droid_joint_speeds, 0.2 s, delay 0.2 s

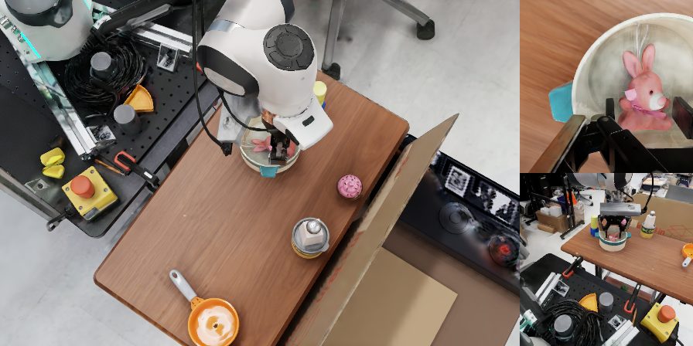R joints 7 22 2 -132 -2 154 -21, 521 81 36, 1 -1 -100, -54 84 -1, 59. Camera 733 -250 1041, -19 24 -95, 78 62 0

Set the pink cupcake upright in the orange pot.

[0.01, 0.14, -0.02, 0.46, 0.00, -0.32, 0.02, 0.21]
